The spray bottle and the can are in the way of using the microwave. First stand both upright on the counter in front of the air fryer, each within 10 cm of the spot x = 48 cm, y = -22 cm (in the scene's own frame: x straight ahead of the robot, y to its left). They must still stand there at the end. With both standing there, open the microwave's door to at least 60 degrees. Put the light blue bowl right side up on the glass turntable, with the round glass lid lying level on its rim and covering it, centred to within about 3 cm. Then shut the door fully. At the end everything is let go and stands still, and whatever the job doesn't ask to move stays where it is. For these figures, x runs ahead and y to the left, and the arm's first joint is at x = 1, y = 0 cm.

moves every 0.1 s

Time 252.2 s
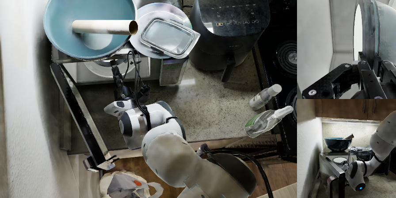C573 R466743364471498596500600502015e534657241

hold
R502499502
R503499501
R502499499
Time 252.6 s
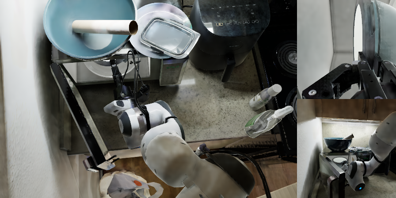C573 R466744365471497596499600503015e533658241

R502500499
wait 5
R501502499499500499490
R501505498498500499490
R501505498498500499520
R501505499498500499520
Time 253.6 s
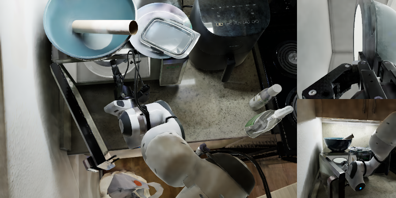C573 R466744365471498596499600502019e533658241

R501504499499500499520
R501504499499500499512
R505504484
R510505470e498483483
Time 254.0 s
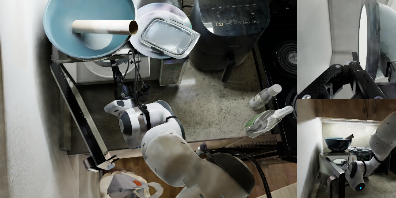C573 R466744365471498596499600502035e533657240

R512505463e498479480
R517501454497499499500
R521498450495499498500
R525495451494499498500
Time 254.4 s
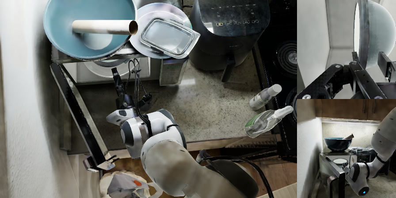C573 R468746355470502595500600498035e533652236

R522494462496500498500
R522493466495500498500
R520494470495499498500
R519496471495499498500
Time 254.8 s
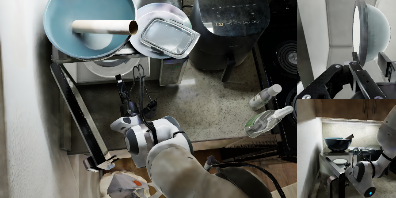C573 R472743347470505595501600495035e537644232

R517497473494499498500
R514499475494498498500
R511499478495498498500
R509500481496498498500e506486486
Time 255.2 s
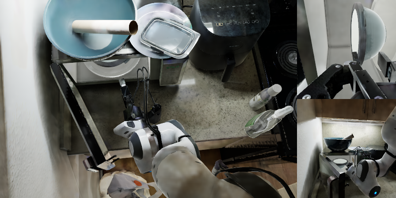C573 R476742342470509595502600491035e539639229

R508501482496498498500e504487487
R507501482496498498500
R507501483496498498500
R506501486497498498500
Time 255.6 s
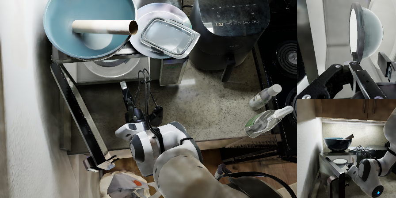C573 R477742339469512594503599489035e540637227

R506501489497499498500
R504502491498499498500
R503502492
R502503492
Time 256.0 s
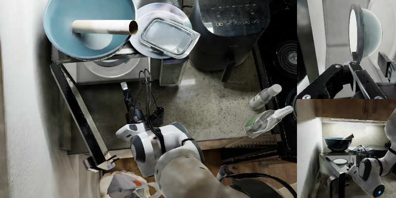C573 R477741339469513594503599488035e541636226

R502503492
R502502493
R502500496
R501499498
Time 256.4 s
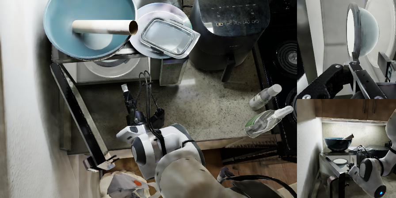C573 R478742337469514594504599487035e541636226

hold
hold
hold
hold
hold
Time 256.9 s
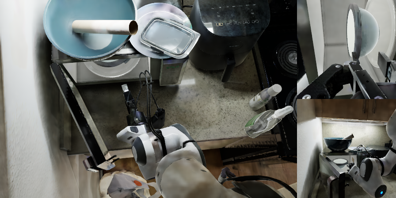C573 R478742337469514594504599487035e542635225

R500487490492500497465
R500474479485500495465
R501458471479501493468
R503446466477502493477
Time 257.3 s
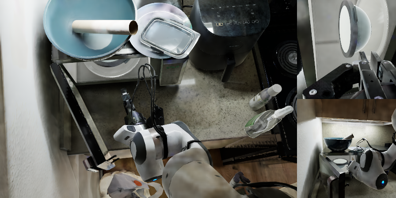C573 R477737331470530590511595471009e548629221

R505443462476503493486
R506446461476503493500
R502454461477502493500
R501469472484501495500
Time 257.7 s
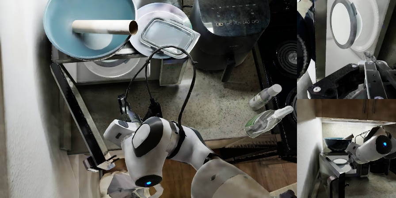C573 R476720321474554580516584449000e561619213

R499476474486501494500
R501488481489502495500
R493486477487502494500
R494490482490502495500
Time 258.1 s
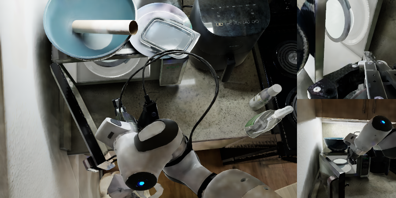C573 R474713314476565573518576438000e567617209

R486483475488502494500
R482484472488502494500
R477484469487503493500
R473484469488503492500
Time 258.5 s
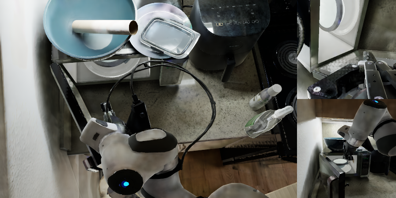C573 R468708307477573565520569430000e569615206

R481491480492503493500
R478494482492503494500
R476496482492503494500
R470496479491503493500
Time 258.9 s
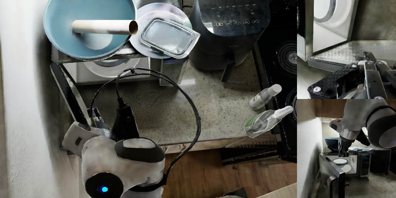C573 R460702299479579558522562425000e568615204

R474499484493503494500
R468505484494503494500
R464511484495503495500
R458514482494503495500
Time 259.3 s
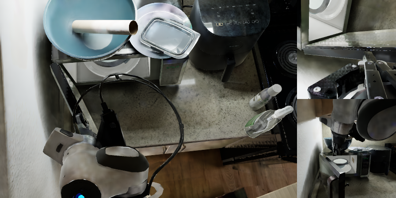C573 R451699292481581555523558422000e565616204

R466515487495503495500
R466521487496504496500
R465526487497504496500
R466528487497504497500
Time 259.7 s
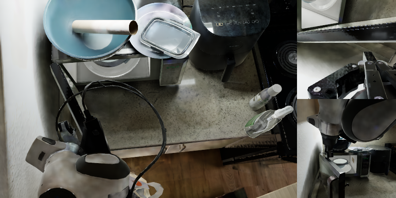C573 R442702287481582553525557421000e558619205

R475539492498505497500
R485549498498505497500
R494550503498505497500
R508543512500505498500
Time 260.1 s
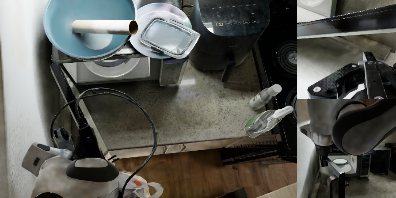C573 R438712285483584552525555420000e552621207

R521534519501505499500
R528526521501504500500
R536519523501505500500
R542512523501505500500
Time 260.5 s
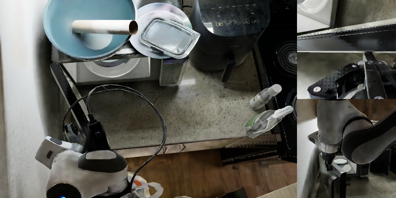C573 R444718291484583554524556421000e552622209

R548508524501505500500
R540505518501505500500
R540505520501505500500
R539505522501505500500
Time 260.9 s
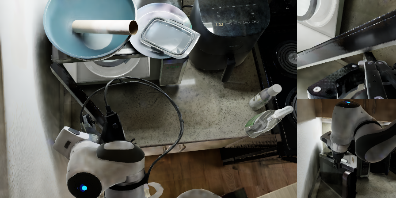C573 R453718297485582556522558421000e557620209

R541506526501505500500
R533507521501505500500
R533507525501505500500
R532506528502506500500
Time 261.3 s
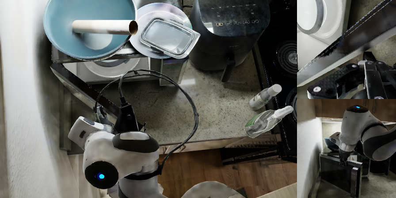C573 R463718305486580558520560422000e560619210

R533506533502506500500
R527506527502505500500
R526506530502505500500
R524506534502505500500
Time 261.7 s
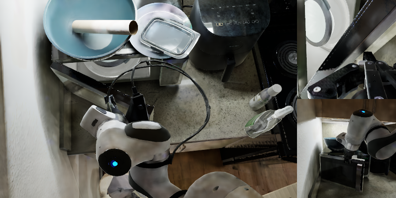C573 R471718314487579561517562423000e562619211

R525507539502506501500
R519508533501505500500
R516509538502505500500
R513510542502504499500
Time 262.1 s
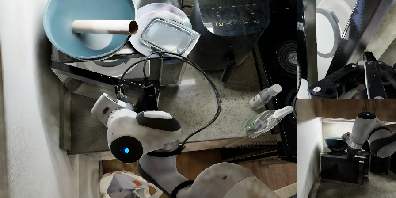C573 R478717323488577562513563424000e563619213

R511510548503504499500
R509510553503504499500
R507511556503504498500
R503511551502504498500
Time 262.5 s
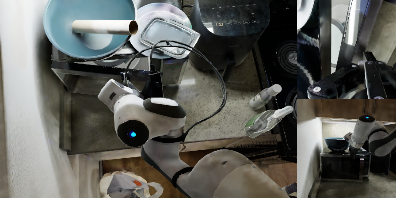C573 R482717333489576564511565425000e561621217

R499511544502503498500
R496512537501503499500
R495512532
R495512524
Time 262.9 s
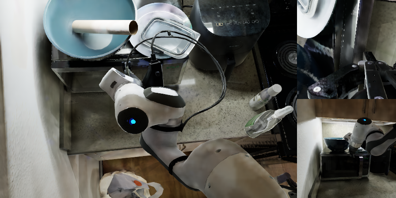C573 R483717343491574567510567427000e558624221

R495512517
R496512512
R496512509
R498505495499502499540
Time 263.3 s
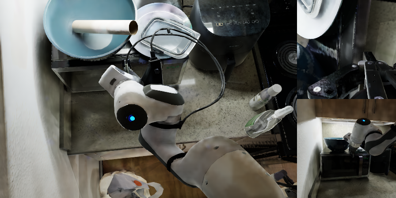C573 R483717345491574567510568427001e557624222

R499497482498502499540
R500496479499502499540
R504484469499503499540
R510477461499504499540
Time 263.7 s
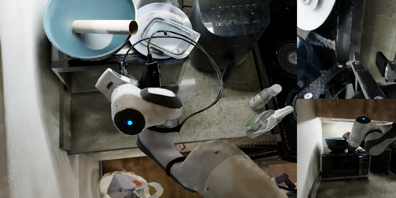C573 R480714341489574567511568427033e558623220

R513469453499504499540
R515465449499504498540
R516475460499503498540
R516487473499503498533
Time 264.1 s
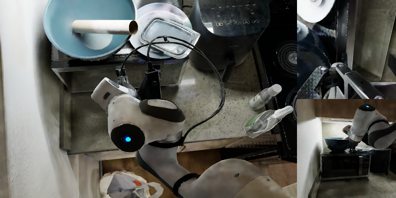C573 R480704330489574567510568427068e565618213

R515499485499503498524
R513506492499504497515
R511507495499504497507
R509505496499503498500
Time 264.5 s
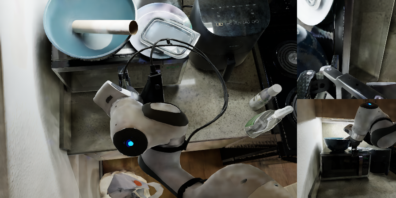C573 R482704328490574566510567426088e568617211

R506503496500503499500
R504501497
R503499497
R501498498
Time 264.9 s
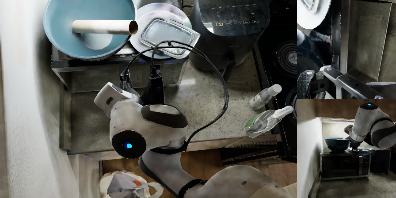C573 R483705327492574566509567426088e568617210

hold
hold
hold
hold
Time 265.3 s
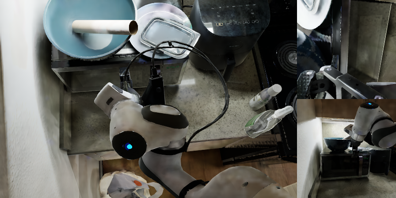C573 R484704327492574567509567426088e568616210

hold
hold
hold
hold
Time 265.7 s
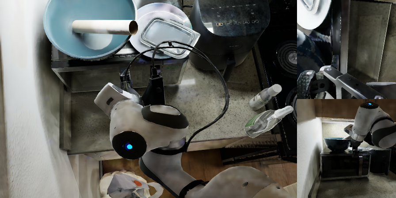C573 R484704327492574567509567426088e568616210

hold
hold
hold
hold
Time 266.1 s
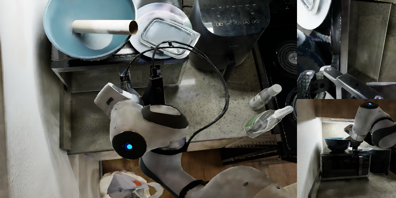C573 R484704327492574567509567426088e568616210

hold
hold
hold
hold
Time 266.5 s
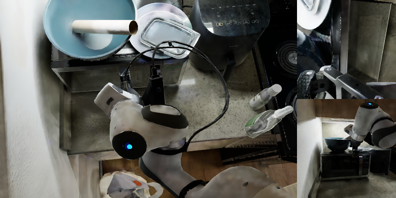C573 R484704327492574567509567426088e568616210

done
